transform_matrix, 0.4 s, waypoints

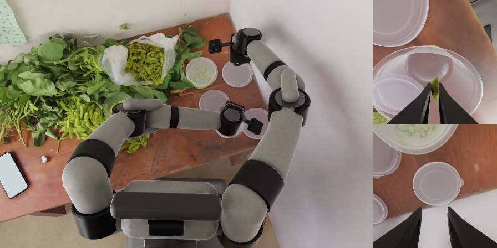R 547 -204 123, 1 -1 -100, 100 -1 1, 33. L 320 -175 59, -2 1 -100, -93 36 2, 10. Camera -27 -28 1186, 29 0 -96, 3 -100 1
right matrix: 0.006 1.000 0.009 0.547 1.000 -0.006 -0.007 -0.204 -0.007 0.009 -1.000 0.123; gripper: 0.033
left matrix: -0.365 -0.931 -0.019 0.320 -0.931 0.365 0.011 -0.175 -0.003 0.022 -1.000 0.059; gripper: 0.010

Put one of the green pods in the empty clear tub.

right matrix: 0.005 1.000 0.009 0.547 1.000 -0.005 -0.007 -0.204 -0.007 0.009 -1.000 0.124; gripper: 0.034
left matrix: -0.376 -0.927 -0.005 0.322 -0.927 0.376 -0.001 -0.179 0.003 0.004 -1.000 0.037; gripper: 0.008
